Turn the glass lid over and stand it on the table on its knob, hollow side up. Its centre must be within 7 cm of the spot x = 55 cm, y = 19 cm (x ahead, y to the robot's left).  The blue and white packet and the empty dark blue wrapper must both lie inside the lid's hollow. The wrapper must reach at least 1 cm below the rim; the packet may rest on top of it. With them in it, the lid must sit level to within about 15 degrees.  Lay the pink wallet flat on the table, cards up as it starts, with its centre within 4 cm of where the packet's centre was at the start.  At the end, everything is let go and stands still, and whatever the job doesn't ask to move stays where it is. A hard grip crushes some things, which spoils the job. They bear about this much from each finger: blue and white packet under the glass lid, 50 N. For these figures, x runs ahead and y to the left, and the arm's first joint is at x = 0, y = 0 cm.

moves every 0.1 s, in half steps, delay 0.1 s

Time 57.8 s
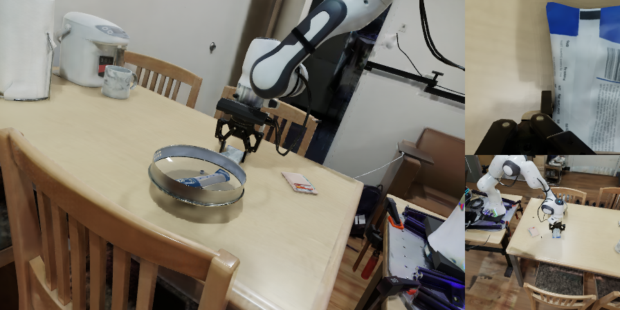C522 R526592470500600500405500533069e594444419

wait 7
R498490502
R498478502
R497448495
R495420487500496500490
R489390460500490500490
R484370432500484500490
R480366394500478500490
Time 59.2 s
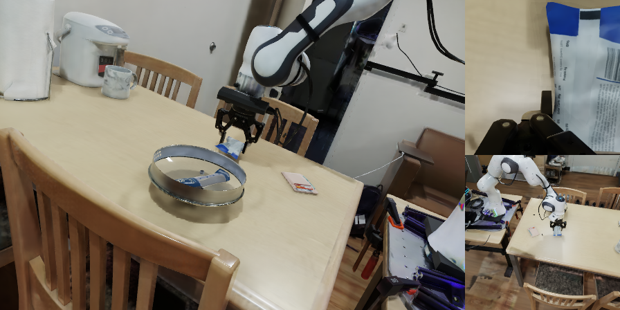C522 R523580468500600500404500529069e597439415

R478370370500472498490
R477396353500468498490
R477418347500464498490
R476452343502460500490
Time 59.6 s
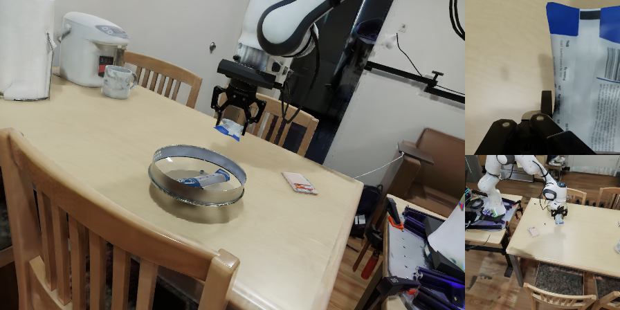C522 R516564447500600499401500514069e602429405

R474476340502456500490
R472492340504454499490
R468498341504454499490
R466508358504458501490
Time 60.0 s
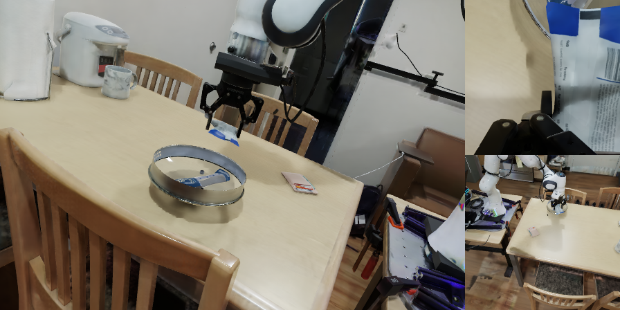C522 R510561420501600498400501491069e602426397

R467514372504464501490
R473524408506474501490
R475534434505484503490
R477536464505492503490
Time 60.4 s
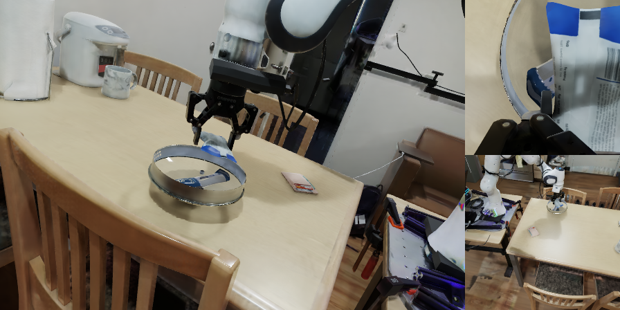C522 R507564400502600498403501475069e600427392

R479534482505498503490
R481524496
R480516503505502503490
R481508504505502505490
